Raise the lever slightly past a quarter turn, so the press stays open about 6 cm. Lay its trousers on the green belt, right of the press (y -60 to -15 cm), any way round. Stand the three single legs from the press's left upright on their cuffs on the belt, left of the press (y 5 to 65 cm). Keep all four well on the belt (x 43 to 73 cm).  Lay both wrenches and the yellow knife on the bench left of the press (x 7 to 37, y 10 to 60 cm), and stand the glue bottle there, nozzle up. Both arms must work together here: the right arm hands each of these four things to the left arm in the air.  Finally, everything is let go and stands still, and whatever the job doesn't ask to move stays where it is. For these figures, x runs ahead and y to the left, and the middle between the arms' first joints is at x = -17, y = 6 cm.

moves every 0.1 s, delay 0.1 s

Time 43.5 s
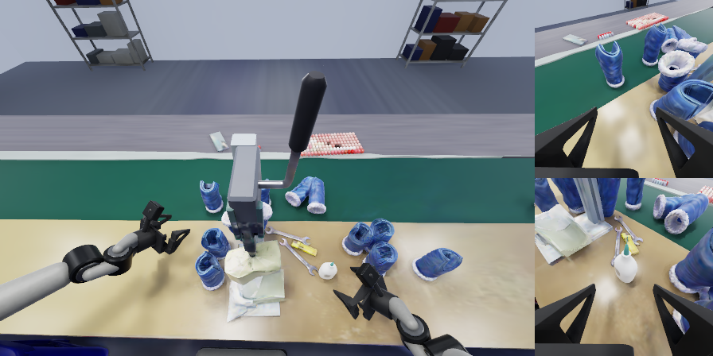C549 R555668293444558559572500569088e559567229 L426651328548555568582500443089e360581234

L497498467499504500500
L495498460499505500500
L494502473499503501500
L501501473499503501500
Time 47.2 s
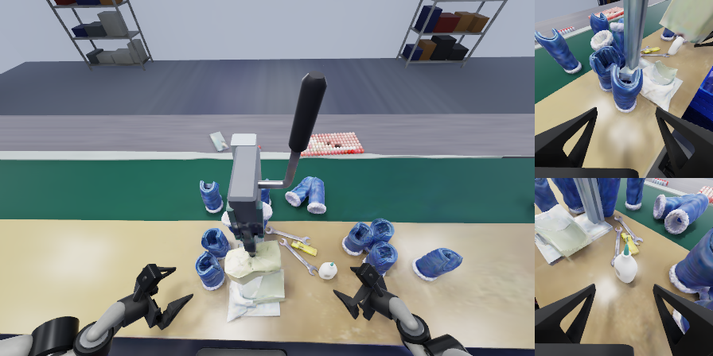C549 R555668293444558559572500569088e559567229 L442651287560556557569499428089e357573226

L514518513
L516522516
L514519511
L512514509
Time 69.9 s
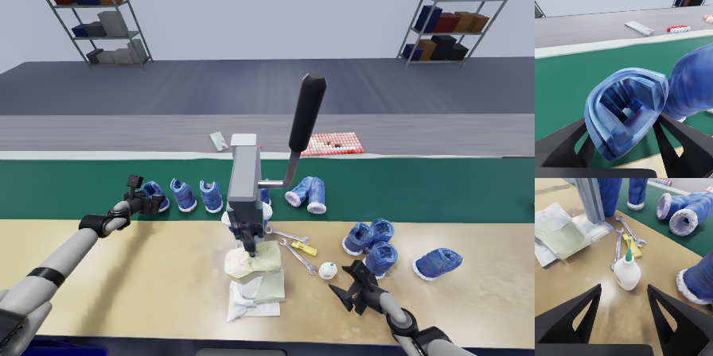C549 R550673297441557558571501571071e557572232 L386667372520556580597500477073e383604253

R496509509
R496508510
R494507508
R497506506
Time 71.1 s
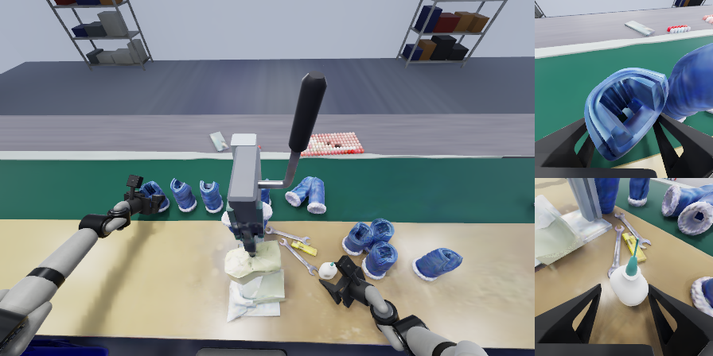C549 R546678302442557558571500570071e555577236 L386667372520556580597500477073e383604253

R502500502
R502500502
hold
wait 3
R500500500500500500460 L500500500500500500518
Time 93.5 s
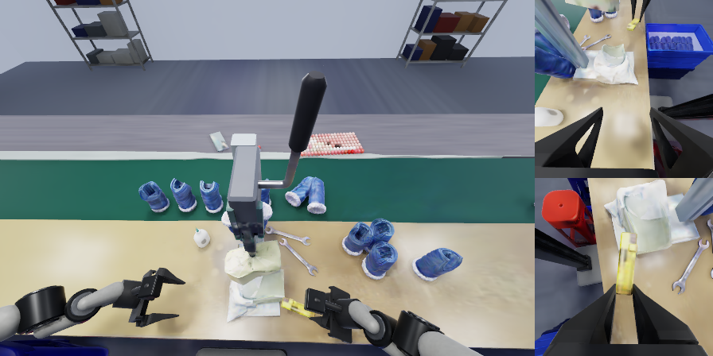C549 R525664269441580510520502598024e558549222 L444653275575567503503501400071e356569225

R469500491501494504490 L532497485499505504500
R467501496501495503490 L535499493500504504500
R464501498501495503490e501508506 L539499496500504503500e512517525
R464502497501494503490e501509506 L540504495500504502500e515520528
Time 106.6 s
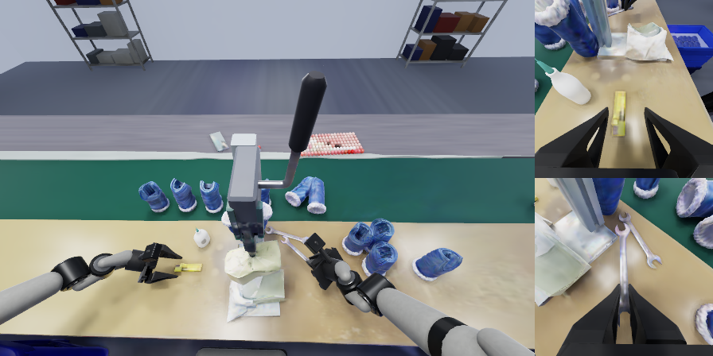C549 R533669305454576546570499571013e557561232 L429669300581559502502501400054e362585235

R502483465500488501490 L511484472500500503500
R500485464500488501490 L510484473500500504500
R500484467502488501490 L511482475501501504500
R500491478501492501490 L505488486501501503500
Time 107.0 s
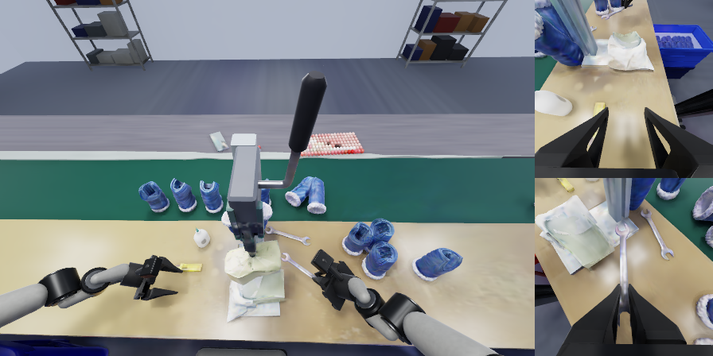C549 R534664291447576538558500581013e559555224 L435663288579562500500499400054e359576231

R497495477500492501490 L506490485501500503500
R493496470500490501490 L509488479501500504500
R491497460500488501490 L516483471500502503500
R496499474500492501490 L508489485
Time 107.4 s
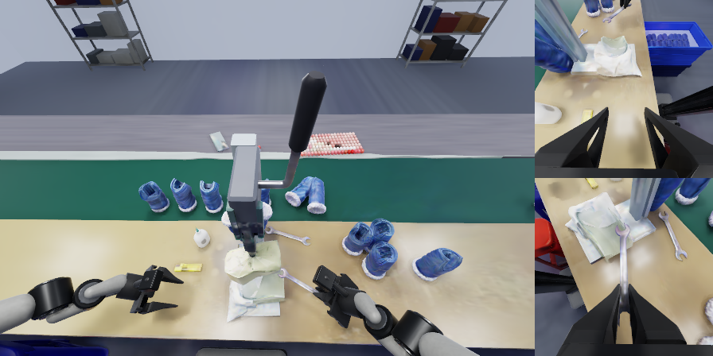C549 R532663279443576531549500587013e560552220 L440658278577564498498499400054e358570229

R489498481501491501490 L511493490501500503500
R481498478501488501490 L521493486501500504500
R476500471501487501490 L530489480501502503500
R471501478500487501490 L533492489501502503500
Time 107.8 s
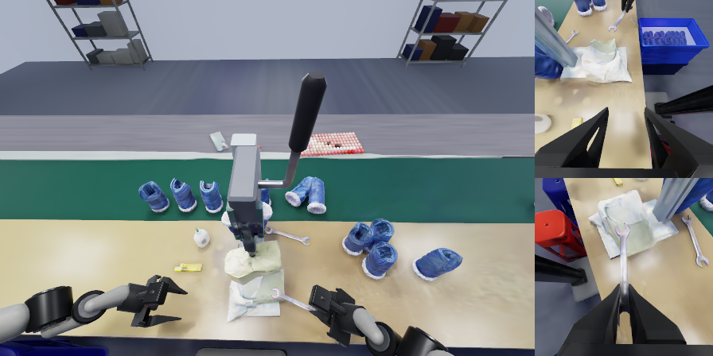C549 R526664270439576523536501593013e560551218 L447656272573568497497498400054e358569228

R465499491501487501490 L535496496501501504500
R460499498501487501490 L540497497502502503500
R460500499501488501490 L540501497
R461501499501488501490 L538507498501501501500
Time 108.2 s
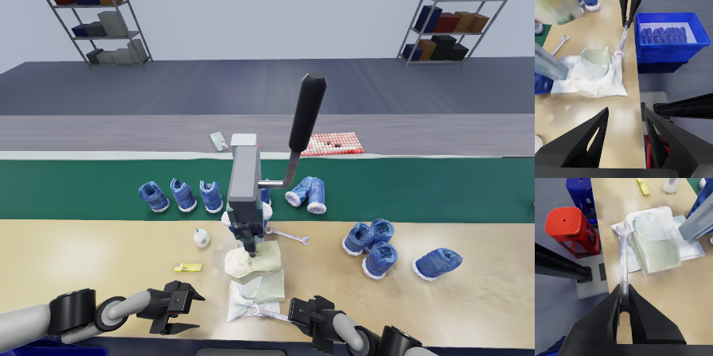C549 R512664267435575514521501598013e559551221 L460655270570571496495500400054e361574234

R463501500501489501490 L534510498
R474500501500492501490 L523509497
R480500501500495500490 L516510499e511511513
R482500501501496500490 L513512501e511510512
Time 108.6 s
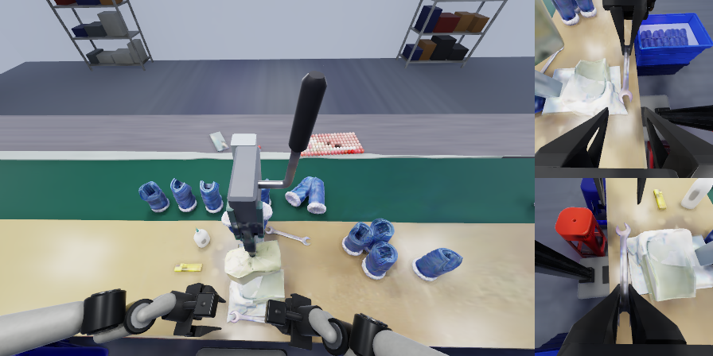C549 R502665267434575507511501599013e558553226 L470659269570572496494500400054e366583240

R479498501501496501490 L514511501
R482498502501497500490 L513506502
R487499503 L509506501
R488498503501498501490 L507506500
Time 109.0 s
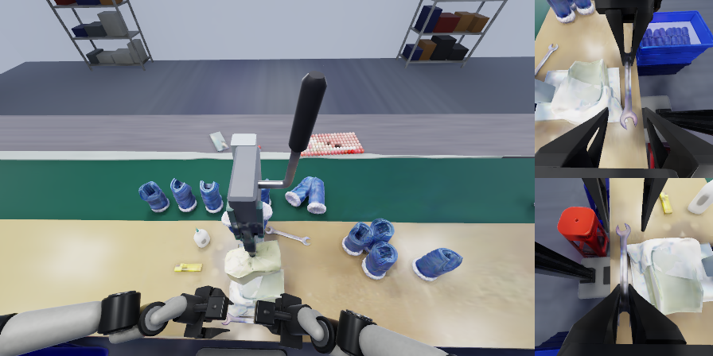C549 R495665267433574504508501600013e557554228 L475662268570572495494500400054e369587243

R490498503 L506505501
R491498502 L504505501
R492499501501498500490 L503505502
R492499501 L503505502
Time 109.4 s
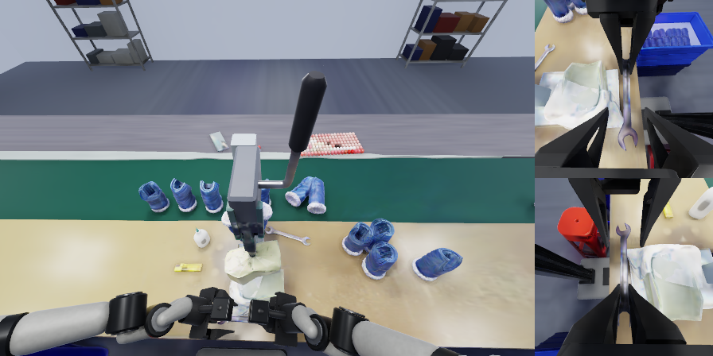C549 R493664267433574504507501600013e557555230 L477664268570571495494499400054e370589244

R492499502 L504504502
R493499502 L503503502
R496498502 L501502502
R497498502 L499502503
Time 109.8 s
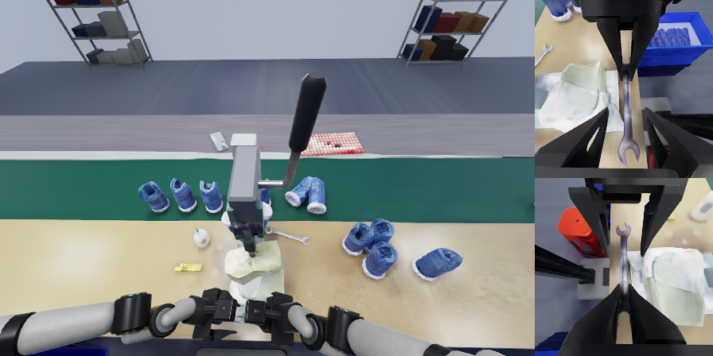C549 R492665267433574503506501600013e556555230 L479665268570571495494499400054e371590244

R498499501 L499501503
R498499501 L499501502
R498499502
R498499501
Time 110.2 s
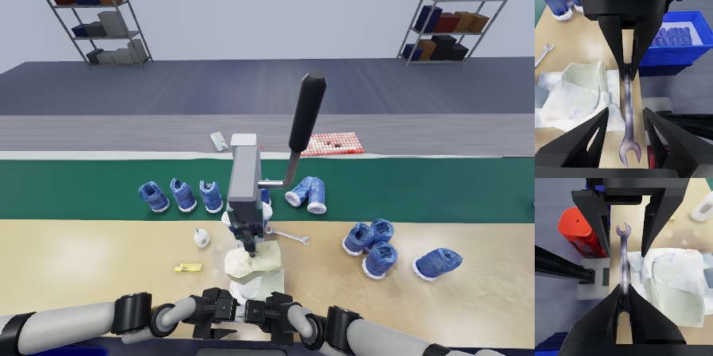C549 R491664268433574504506500600013e556555230 L478665268570572496494500400054e371590245

hold
hold
hold
hold
L500500500500501500460
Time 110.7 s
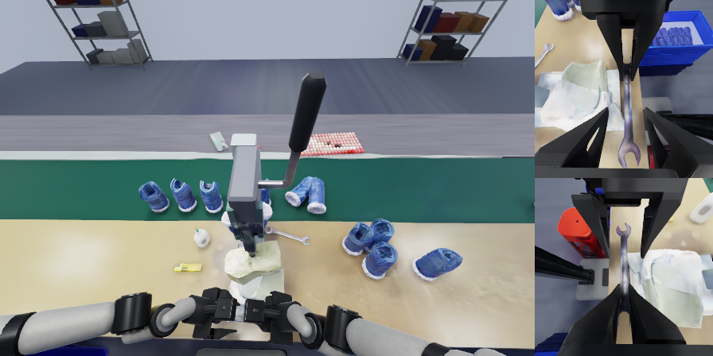C549 R491664268433574504506500600013e556555231 L478665269570572496494500400048e371590245

L500500500500501500460
L500500500500500500460
L500500500500500500479
L500499500500500500489
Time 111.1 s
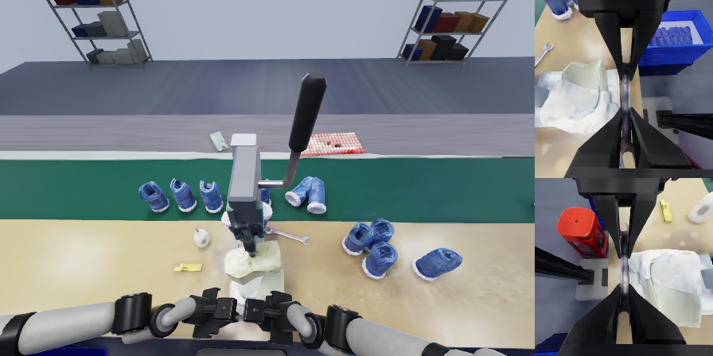C549 R491664268433574504506500600013e556555231 L478665268569572496494500400012e371590245

L500499500500500500489
L500499500500500500489
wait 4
R500500500500500500522
R500500500500500500522
R500500500500500500519
hold
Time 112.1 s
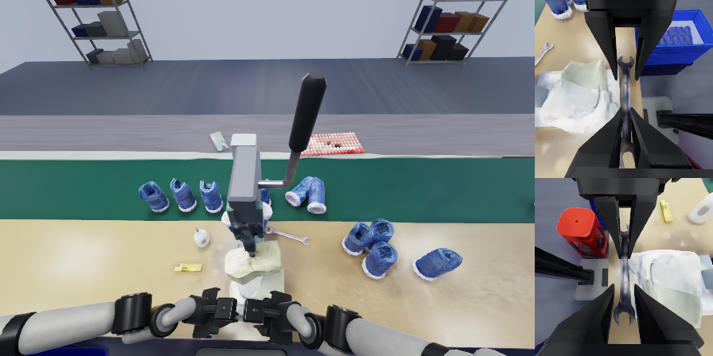C549 R491664268433574504506500600032e556555231 L478665268569572496494500400012e371590244

hold
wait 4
R507496500 L495500500
R514493500 L489500500
R526487501 L479501500
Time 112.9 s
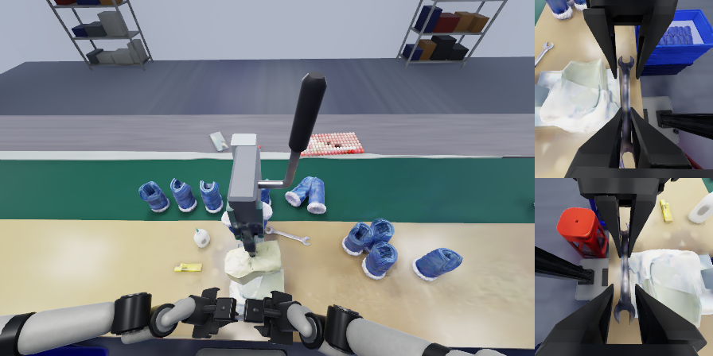C549 R493662268433574504506500600032e557553228 L475666269569572496495500400012e370588243

R532484499 L474499501500499500490
R530488500 L479498501
R531492502 L478499500
R533493502499501499500 L475498499
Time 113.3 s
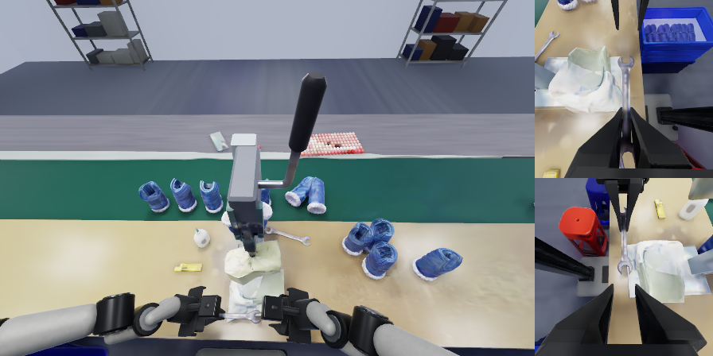C549 R503658268432574504505500600032e558549222 L468666270569572497497500400012e366584239

R540492504500502498500 L468499500500500500490
R526493504 L477500500
R524495507500502499500 L478500499
R529495510500503499500 L475499499500500500490
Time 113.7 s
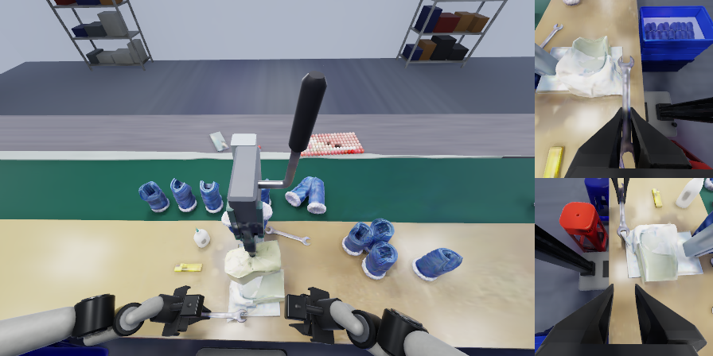C549 R514656268434575504507501600032e558547218 L459665270570571498497500400012e362578235

R538495513500504498500 L466500501
R527497507500503498500 L476500501
R518499516500503499500 L476501501500500501490
R516500526500503499500 L472500500500500501490
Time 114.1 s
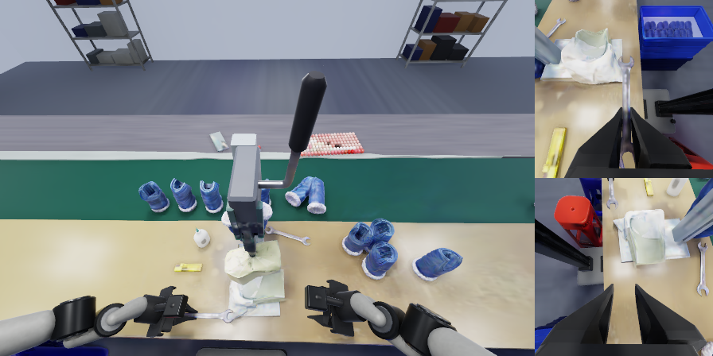C549 R526655273437577507511500599032e559547219 L449665270570571498498499400012e359573231

R520500534500504498500 L464500501500499501490
R510502534499504498500 L462501503
R501506534498503498500 L465500502501499501490
R495507536499502499500 L466500501
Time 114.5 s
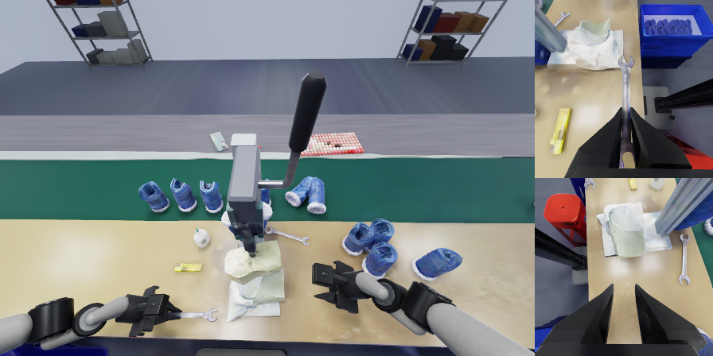C549 R531656287440579510516499599032e558550224 L436665270570572500500499400012e358568227

R496504524 L477501500
R497505522499502499500 L477502505500499501490
R498507528498504498500 L476503508
R496506539499504498500 L470504512
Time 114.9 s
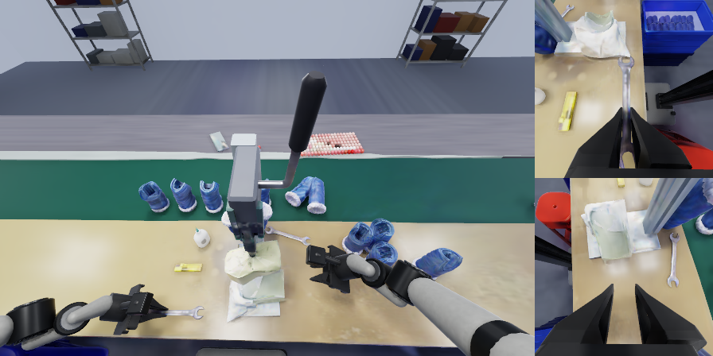C549 R531658298442581512519499598032e556554231 L427665273569572501500501400012e357565225

R493503526 L479504506499499501490
R495505522499502500500 L486505510499498500490
R498507527498503499500 L488506518
R497507537499503498500 L484509525
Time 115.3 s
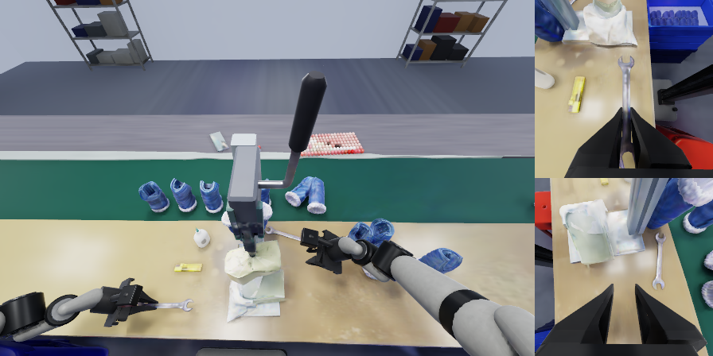C549 R530660310444582513522500598032e553558238 L418668279568574502503501400012e357566225

R493503525 L493505515
R493506523499502500500 L497507515499499499490
R497512526498503499500 L496510520
R495512533499504499500 L493513525
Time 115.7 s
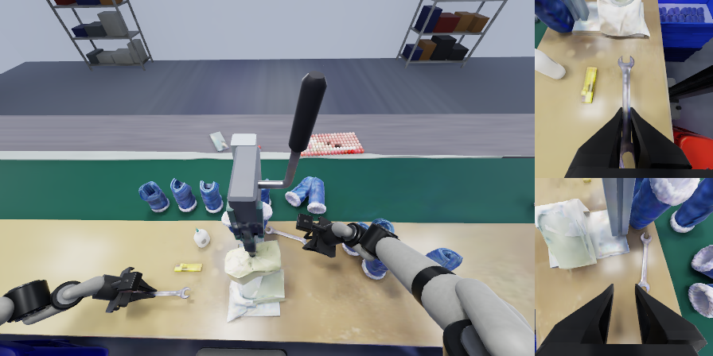C549 R529662324446583515526499597032e549563246 L413672288567574503504501400012e358571229

R491508522 L497508517
R493513512499501499500 L503511506
R498518508 L503514501
R498517508499502498500 L502515500
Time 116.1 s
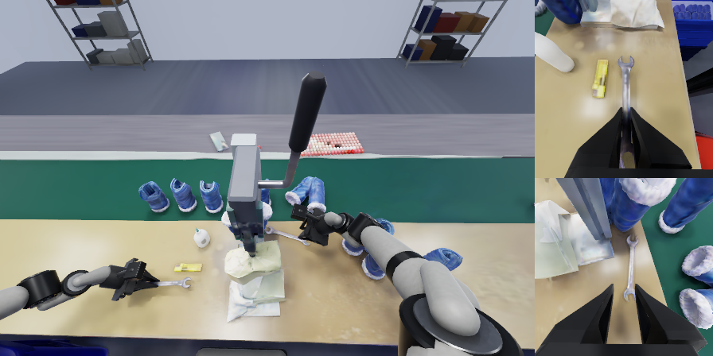C549 R527666329448584516527499596032e545568251 L413676292568574504505500400012e359575232

R495513507 L501513500
R497510506 L501510501
R499508506500501499500 L501508501
R499508503 L502506500
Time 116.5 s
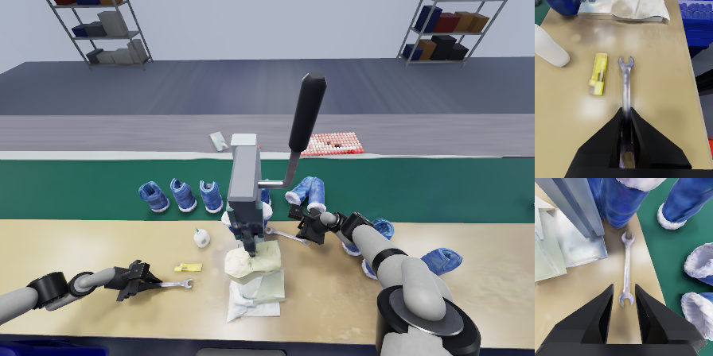C549 R526670332449584516528499596032e542572254 L413680292568573504505500400012e360579233

R498506503 L502505500
R499505503499501500500 L501504500
R500505503 L500505499
R500506502 L501505499
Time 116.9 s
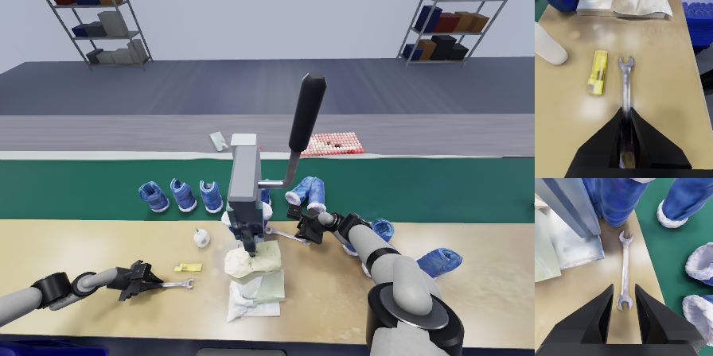C549 R525672334449584516529499596032e541574256 L413682293568573504505500400012e360581233

R499505501 L501504499
R500503500 L501502500
hold
hold
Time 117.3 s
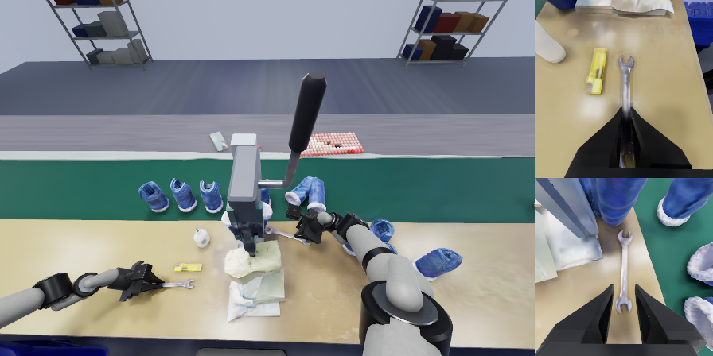C549 R525673334449585516529499596032e540576256 L413683293568573503505500400012e360582234

L501500498
L501500498
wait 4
R499503500500501500500
R499506499
R498508499
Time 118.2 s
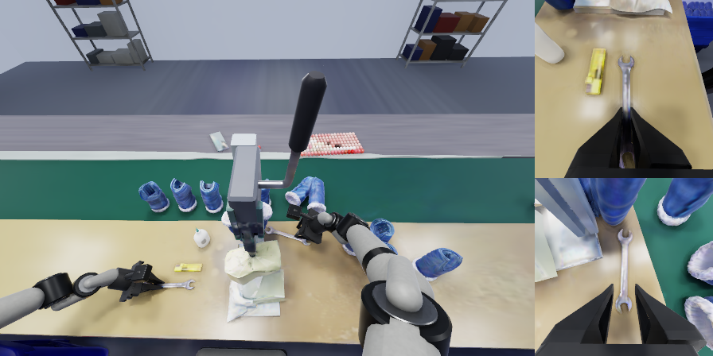C549 R525674333449584515529500596032e539576256 L413683292568573503504500400012e361582234

R499508500
R499507501501501500500
R499507501
R498508501
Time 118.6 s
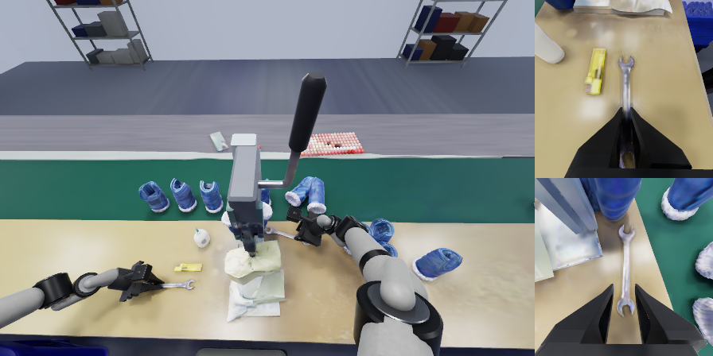C549 R525677333449585515530501595032e538578257 L413683292568573503504500400012e361582234

R498508501501501500500
R497507501
R498505502
R500504502
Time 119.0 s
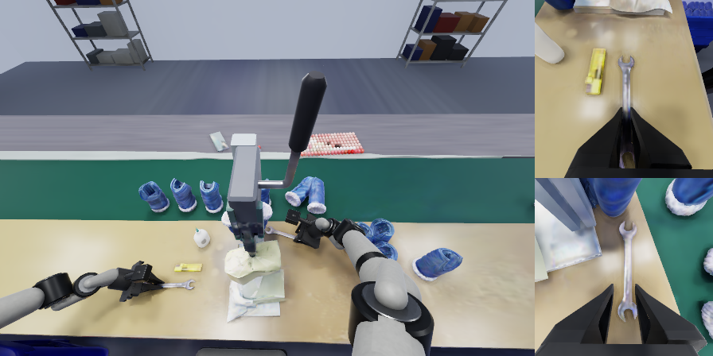C549 R524680332449585515531501595032e537580257 L413683292568573503504500400012e361582234

R499505502
R499505501
R498506501
R498506502
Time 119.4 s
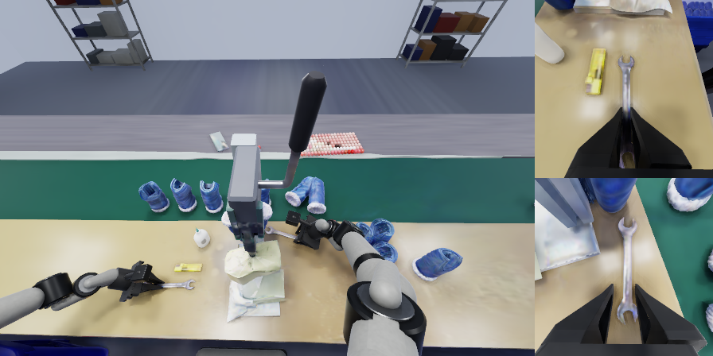C549 R525682333450585516531501595032e536582258 L413683292568573503504500400012e361582234

R498505502
R498505501
R498505501
R498506501
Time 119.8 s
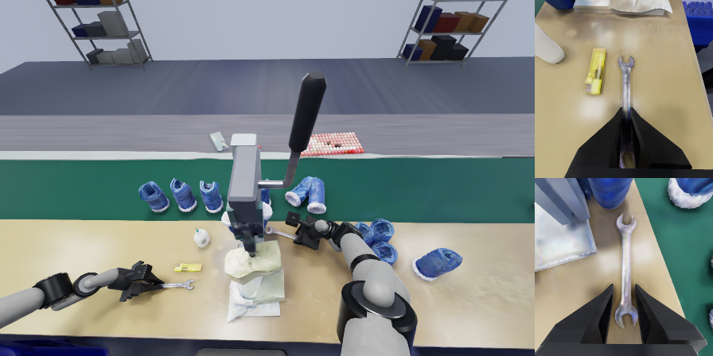C549 R525684333449585516531500595033e535584258 L413683292568573503504500400012e361582234

R500500500
R500500500500500500495
R500500501500500500495
hold
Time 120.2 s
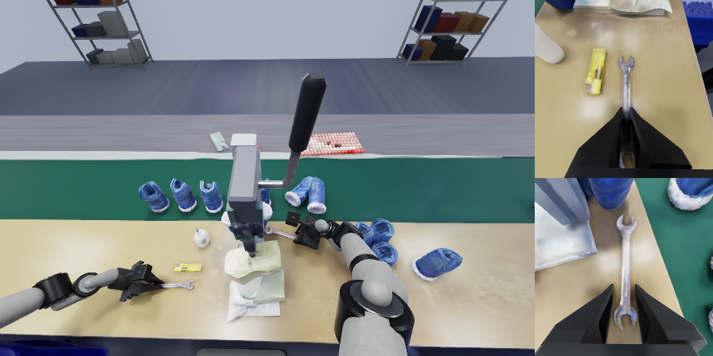C549 R525684333449585516530500595030e535584259 L413683292568573503504500400012e361582234

hold
hold
hold
R500501500501500500470 L500500500500499500540
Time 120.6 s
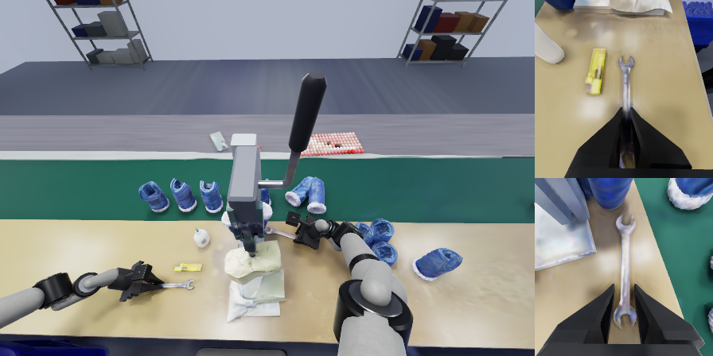C549 R525684333449585516530500595030e534584259 L413683292568573503504500400012e361582234

R500501500501500500470 L500500500500499500540
R500502500500500500483 L499501501500499500537
R501502500500501500487 L499501500500499500517
R504495499500501500487 L499495500
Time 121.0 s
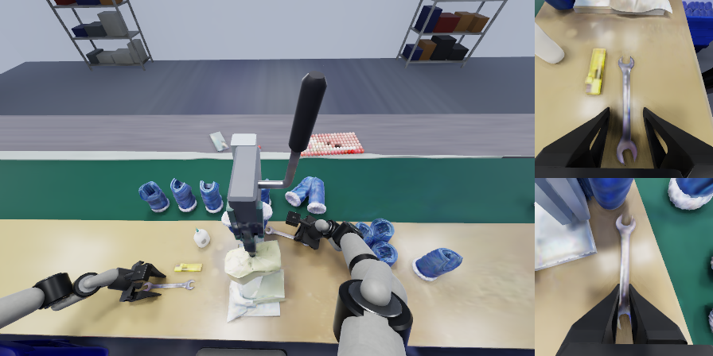C549 R525684333449584516530500595014e535584258 L413683292568573503504500400054e360581233

R507489497500500500487 L498490500
R516477495 L497480501
R522467495 L495473501
R522461483502500500490 L504468496500500500500
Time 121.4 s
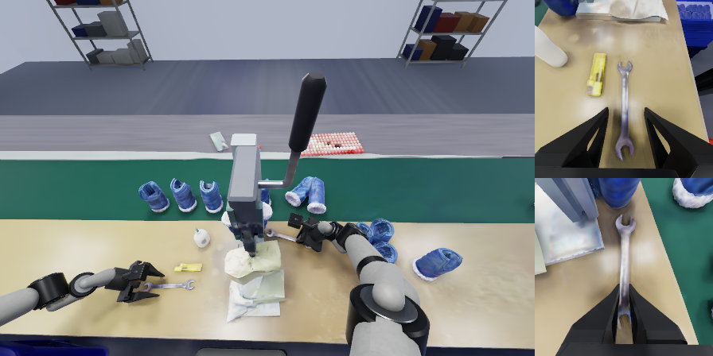C549 R528679330448584514529501596014e540579255 L413677292569573503505500400054e359577232

R521464468502499501490 L513468489
R517475462501499501490 L522475485500501500500
R514481466501499501490 L521481488501501500500
R507485468501498502490 L519485489
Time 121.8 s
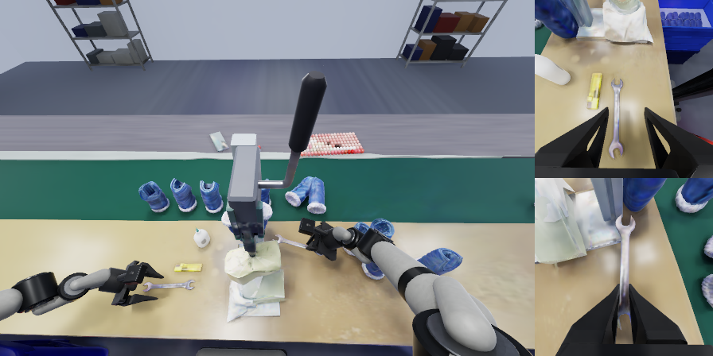C549 R534670315448584512526502596014e550567245 L420667286569572501502499400054e358569229

R502484470502498503490 L521486488500501501500
R502485469502498503490 L521486487
R504488466502499502490 L521485488501501500500
R503491466502498502490 L520485488
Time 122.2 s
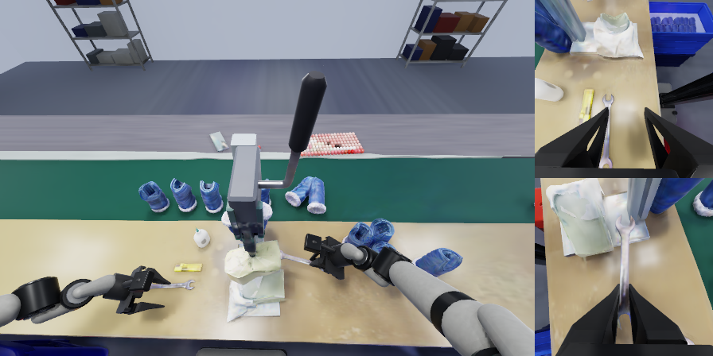C549 R533665300443582512523502597014e555559236 L431661279570572499500499400054e358565227

R500492466502498502490 L521487487501501501500
R499493466501498502490 L521487487
R497495465501497502490 L523488489501502500500
R497496466502497502490 L524490492
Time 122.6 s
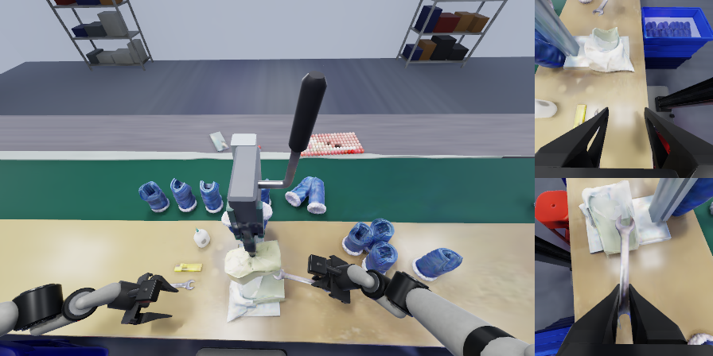C549 R531664285441580510519502598014e558555228 L439656274569572498499499400054e358564227

R496498466502498502490 L526491493
R489498468501498502490 L531493493501502500500
R482498471501497502490 L532495495
R478498474502496503490 L531497496501502500500
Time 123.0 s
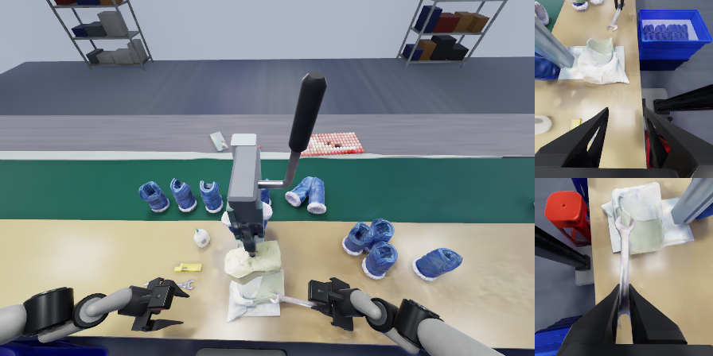C549 R526665272438578508514501599014e559553223 L450654271569572497497499400054e359566230

R473499483502497502490 L532499496
R468499490501497502490 L532501497501502499500
R464499495501497502490 L533502497
R463500499501497502490 L532507496
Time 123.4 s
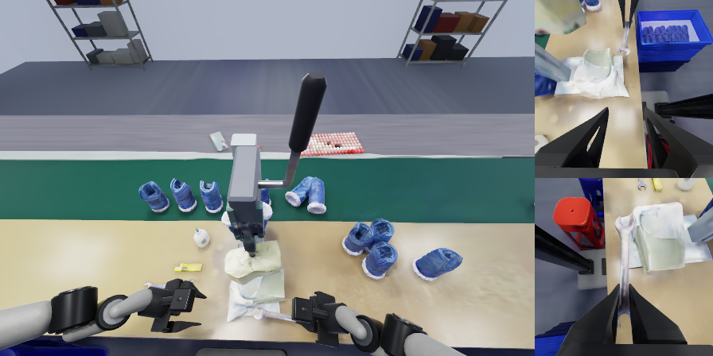C549 R515664268435576507511500599014e559552223 L460654271569572497495500400054e362572235

R463501499500497502490 L531511496
R465500502501497502490 L528513496e515521519
R476500501 L516510499e511512514
R481500501 L512509500
